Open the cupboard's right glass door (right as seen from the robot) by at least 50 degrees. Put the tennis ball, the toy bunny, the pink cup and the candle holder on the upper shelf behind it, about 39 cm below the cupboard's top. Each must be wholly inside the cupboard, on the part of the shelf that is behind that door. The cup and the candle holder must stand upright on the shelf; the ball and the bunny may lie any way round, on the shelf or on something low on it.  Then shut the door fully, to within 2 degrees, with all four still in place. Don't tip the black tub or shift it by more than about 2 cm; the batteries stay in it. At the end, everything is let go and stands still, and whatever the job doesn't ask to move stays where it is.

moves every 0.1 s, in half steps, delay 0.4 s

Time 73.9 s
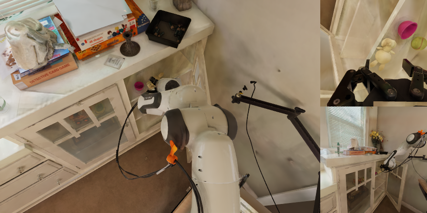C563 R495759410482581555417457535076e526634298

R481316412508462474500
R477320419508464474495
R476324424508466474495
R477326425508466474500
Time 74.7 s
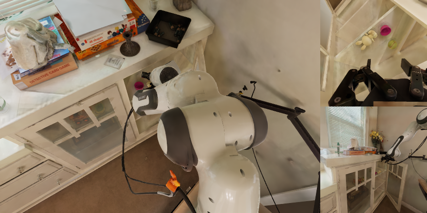C563 R488713397481580557403476502071e523595279

R469340458518470477500
R462348481523472482500
R455356498526474485500
R450374521530476490500
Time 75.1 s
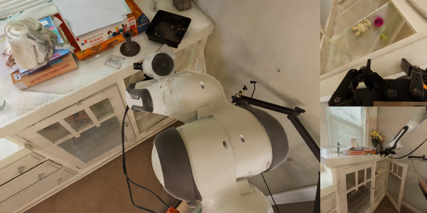C563 R482687394481578560402486487071e522582265

R446388541531478492500
R452414546530482494500
R458434546527486497500
R472466531520488497500
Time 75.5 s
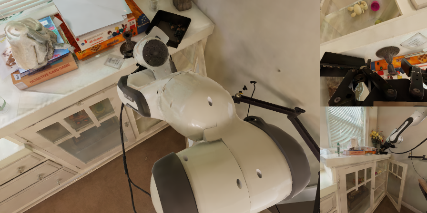C563 R474664396478571567403494475071e521576256

R483486518513490496500
R490498508509492495500
R492498501507494496500
R493496498507494496500
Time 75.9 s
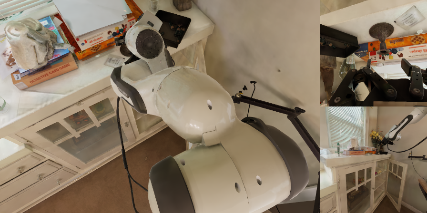C563 R469652402474563574405497470071e521576256

R492496496507494496500
R494498496505494496500
R498502494503496497500
R501502496
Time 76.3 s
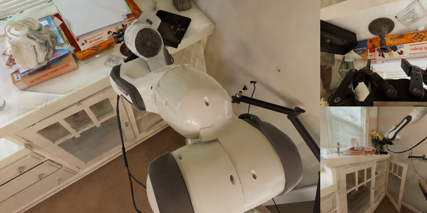C563 R468652403474562574405498469071e520577258

R502502493
R502502493
R502502493
R503500495
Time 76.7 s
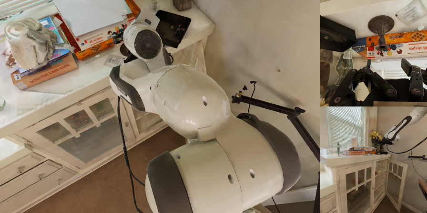C563 R467651404473560575406500467071e520577258

R503498495
R501498496
R501498497
R501498497
